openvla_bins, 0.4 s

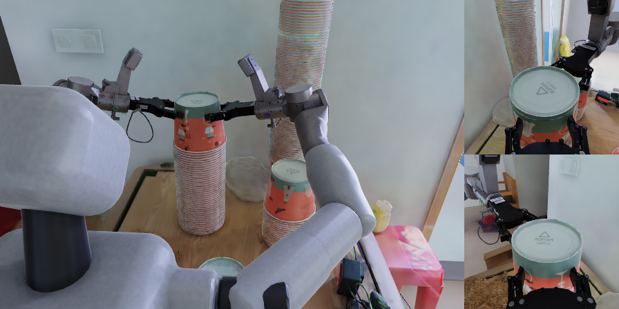R -51 -121 981, -87 3 50, 43 -45 78, 70. L -158 -129 984, 90 9 42, 33 47 -82, 70. Camera 810, 1 -87 -50

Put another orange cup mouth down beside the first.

128 113 119 128 128 128 255 128 113 119 128 128 128 255
